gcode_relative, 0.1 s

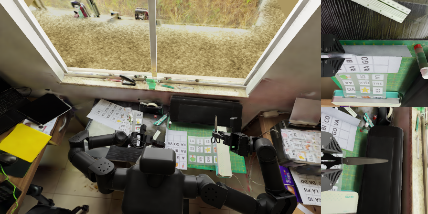R 324 -350 311, 52 26 -81, 20 -96 -18, 31. L 297 -26 65, 0 -79 -61, 0 -61 79, 9. Camera -91 -24 1310, 50 3 -87, 8 -100 1

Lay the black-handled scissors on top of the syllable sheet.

T1 G91 G1 X0.0 Y0.0 Z0.0 A0.0 B0.0 C0.0 S0.0
T2 G91 G1 X0.5 Y1.1 Z-1.0 A0.0 B0.0 C0.0 S0.0
